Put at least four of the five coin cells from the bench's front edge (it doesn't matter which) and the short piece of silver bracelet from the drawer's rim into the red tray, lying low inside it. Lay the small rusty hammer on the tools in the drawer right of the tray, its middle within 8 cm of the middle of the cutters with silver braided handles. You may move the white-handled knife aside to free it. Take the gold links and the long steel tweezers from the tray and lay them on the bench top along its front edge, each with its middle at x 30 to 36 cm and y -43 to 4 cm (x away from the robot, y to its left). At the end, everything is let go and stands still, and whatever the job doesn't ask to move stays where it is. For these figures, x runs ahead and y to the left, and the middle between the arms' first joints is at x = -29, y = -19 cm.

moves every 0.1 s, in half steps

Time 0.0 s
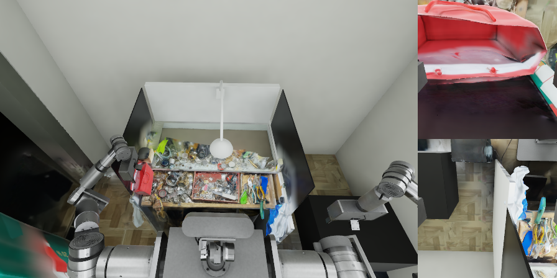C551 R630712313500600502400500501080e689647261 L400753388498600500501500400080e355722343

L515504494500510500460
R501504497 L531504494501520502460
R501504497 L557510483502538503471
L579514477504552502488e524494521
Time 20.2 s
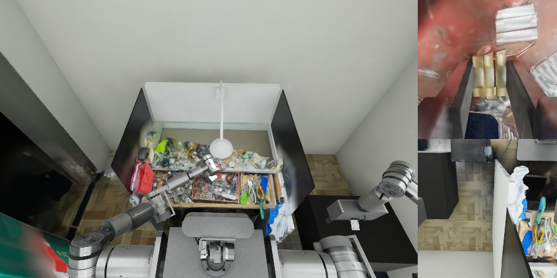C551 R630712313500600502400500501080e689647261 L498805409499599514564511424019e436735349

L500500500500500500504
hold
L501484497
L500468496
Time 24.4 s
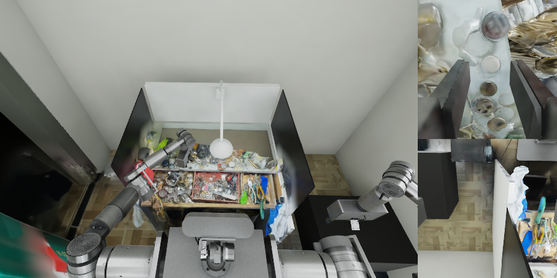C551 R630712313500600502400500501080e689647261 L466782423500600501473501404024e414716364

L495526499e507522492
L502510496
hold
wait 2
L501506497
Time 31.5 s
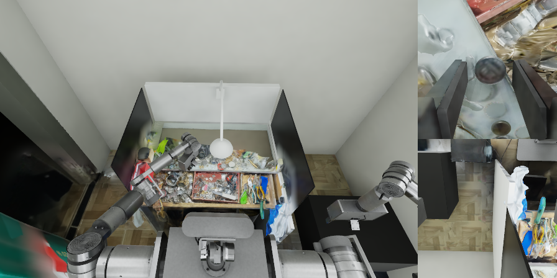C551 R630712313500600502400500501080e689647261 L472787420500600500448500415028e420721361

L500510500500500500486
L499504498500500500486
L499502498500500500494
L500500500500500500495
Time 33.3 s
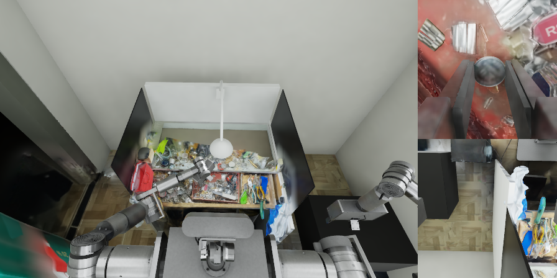C551 R630712313500600502400500501080e689647261 L499801408514597520439524425018e423740349

L508528498497500499514
L502508496497500499505
hold
hold
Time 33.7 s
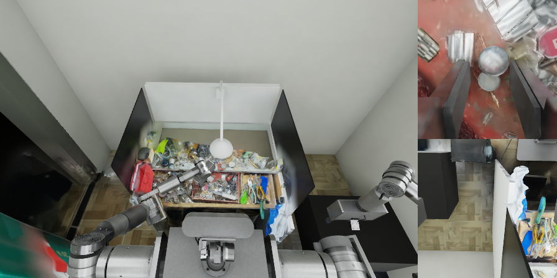C551 R630712313500600502400500501080e689647261 L500803408515597519439524425024e425742348

hold
hold
L498482497
L496464493
L491432489499502503500
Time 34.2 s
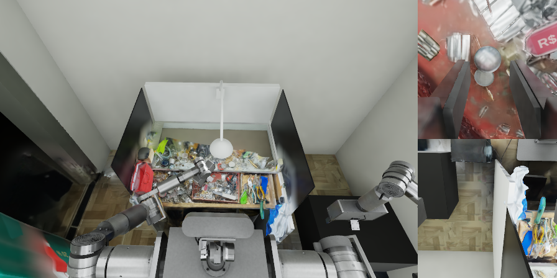C551 R630712313500600502400500501080e689647261 L498798406513598517438522424024e424741349

L486408485496504505500
L472418500494506506500
L458436515494506506500
L429464537492506507500
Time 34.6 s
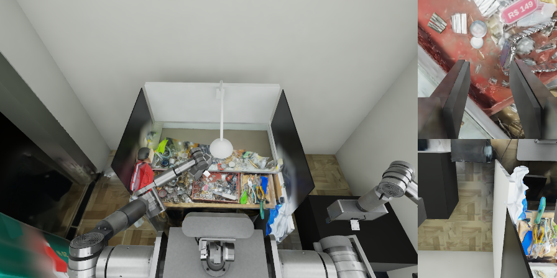C551 R630712313500600502400500501080e689647261 L492784406510599512434516427024e422734354

L406484553491506508500
L392492561490504510500
L392492561490506510500
L404492554490506510500
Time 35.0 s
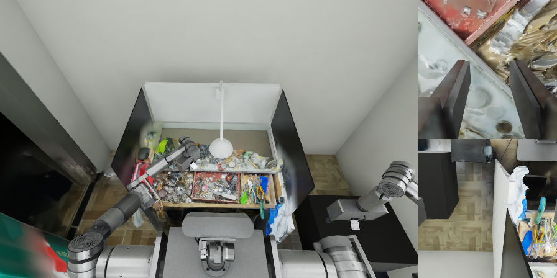C551 R630712313500600502400500501080e689647261 L471783417504600503429505430024e415726359

L413494548492504509500
L446508531496502505500
L475522517
L489518504
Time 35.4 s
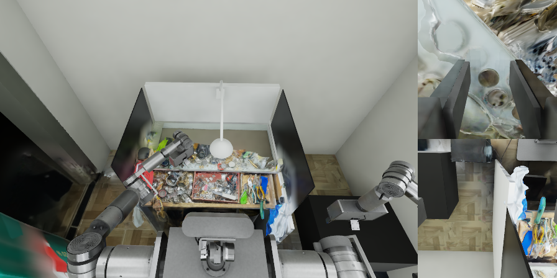C551 R630712313500600502400500501080e689647261 L461784423501600501427501431024e412721361

L497508499
hold
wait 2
L501504502
L500510504
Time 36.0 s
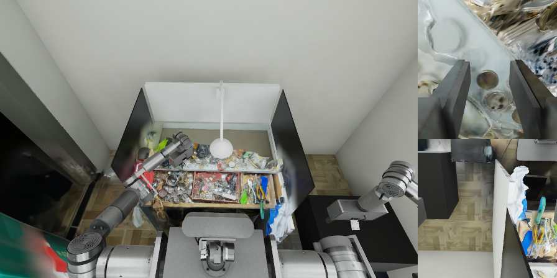C551 R630712313500600502400500501080e689647261 L461785423501600501428501431024e412721361

L499514503
L500514500
L500510500
L498504501
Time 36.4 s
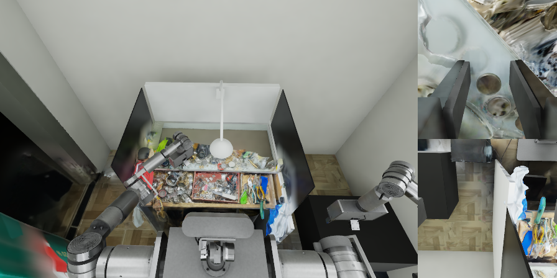C551 R630712313500600502400500501080e689647261 L461787424501600501428501431024e412722361

L497502502
L497502502
L498502501498500501486
L498500501498500501487
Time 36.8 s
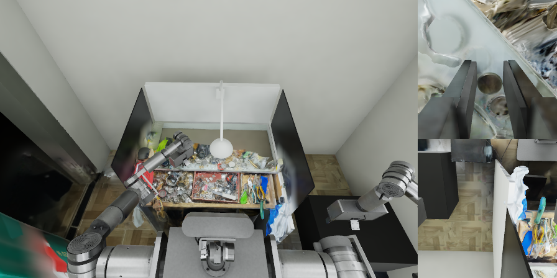C551 R630712313500600502400500501080e689647261 L461787424501600501427501431015e413721361

L501498502500500500494
hold
hold
hold
L500484500500500500506
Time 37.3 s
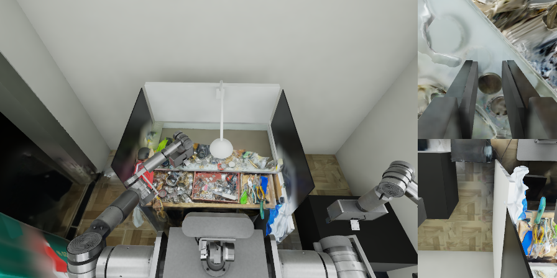C551 R630712313500600502400500501080e689647261 L461787424500600500427500431014e413721361

L502468499
L526468489506506499500
L551474480510514497500
L578490464513522495500
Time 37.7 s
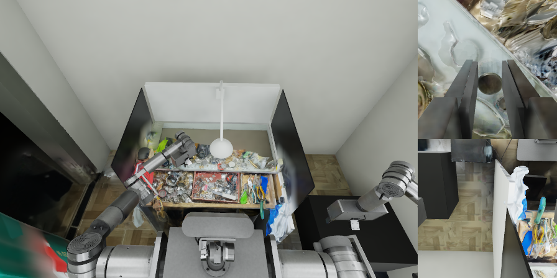C551 R630712313500600502400500501080e689647261 L467782421502600505423505436014e413723361

L600504453518524494500
L608510447519526493500
L607510445519528493500
L588528460518528494500
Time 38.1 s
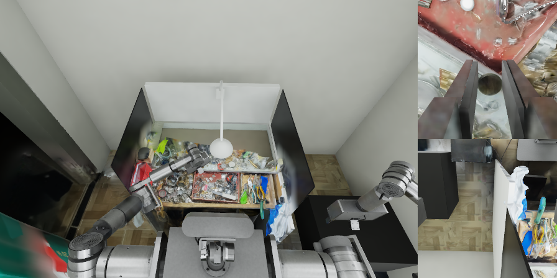C551 R630712313500600502400500501080e689647261 L489783412509598519413517453014e418731356

L570548478515526494500e524554465
L541572499511518496500e518558459
L522592510507512496500
L509576511503506498500
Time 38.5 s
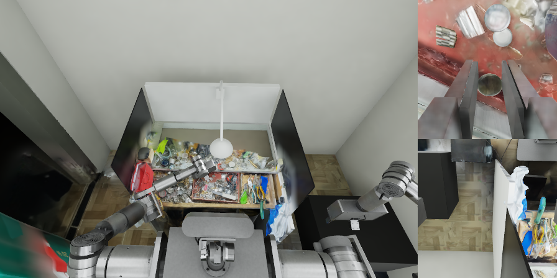C551 R630712313500600502400500501080e689647261 L497797413515595526409524466014e421740350

L502552508
L502524503498500501514e519518482
L500506500498500501513e520516483
L506502494
